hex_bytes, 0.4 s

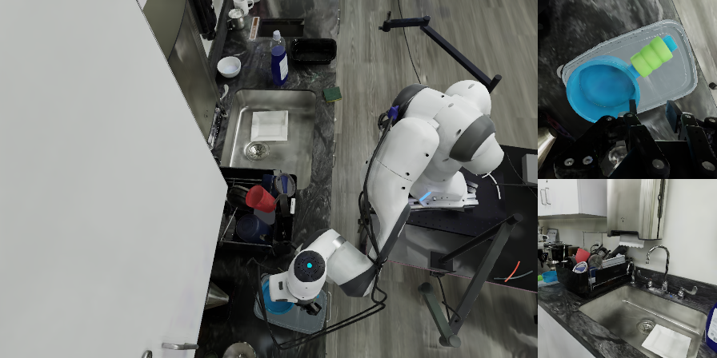R -16 1060 116, -11 99 -11, 76 1 -65, 40. Camera 1324, -9 88 46, 100 10 0

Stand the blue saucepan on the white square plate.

7FB7F78517F88017F98C6
